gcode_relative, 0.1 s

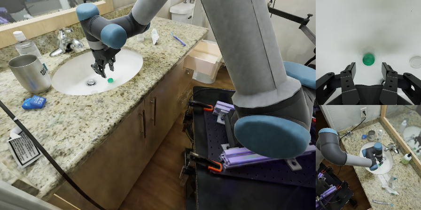R 621 -271 -75, 1 -18 -98, 38 91 -16, 49. Camera 297 349 372, 7 -69 -72, -99 -13 4

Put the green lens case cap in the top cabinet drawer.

G91 G1 X0.0 Y0.0 Z0.0 A0.0 B0.0 C0.0 S49.3
